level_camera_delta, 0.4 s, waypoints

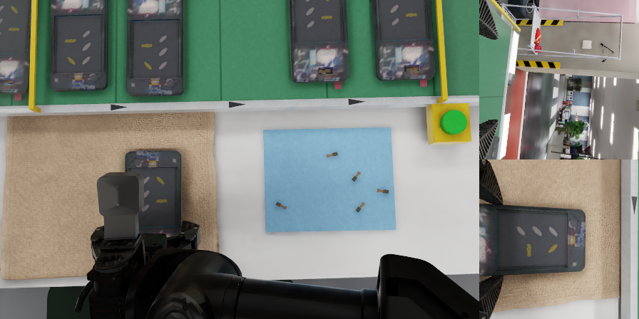R -152 828 -2, -1 94 34, 100 0 2, 86. L -566 675 144, -11 4 99, 99 -8 11, 95. Camera 840, -2 99 12, 100 3 0

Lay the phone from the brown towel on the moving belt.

R509444522501500501484 L500500500500500500501
